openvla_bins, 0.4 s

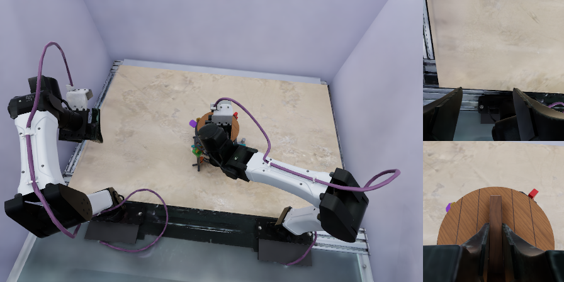R 24 -58 770, 2 -71 71, 100 1 -1, 15. L -405 -10 739, 2 13 99, 100 0 -2, 66. Camera 864, 2 -47 -88

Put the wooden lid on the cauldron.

128 127 127 128 128 128 0 128 128 128 128 128 128 194
